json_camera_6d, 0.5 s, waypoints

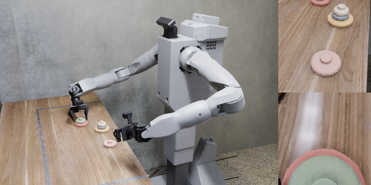R -388 179 2038, 28 91 -32, -90 14 -41, 83. L -89 204 1618, -54 5 84, 82 -20 54, 89. Base. Camera 903, 0 -94 -34
{"right": {"position": [-0.388, 0.179, 2.038], "rotation": [0.325, -0.399, -0.858, -0.903, 0.138, -0.406], "gripper": 0.083}, "left": {"position": [-0.089, 0.204, 1.618], "rotation": [-0.193, -0.979, -0.061, 0.822, -0.195, 0.536], "gripper": 0.089}, "base": [0.000, 0.000, 0.000]}

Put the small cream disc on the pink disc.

{"right": {"position": [-0.364, 0.133, 2.018], "rotation": [0.331, -0.401, -0.854, -0.899, 0.139, -0.414], "gripper": 0.078}, "left": {"position": [-0.090, 0.203, 1.619], "rotation": [-0.191, -0.980, -0.062, 0.822, -0.194, 0.535], "gripper": 0.090}, "base": [0.000, 0.000, 0.000]}
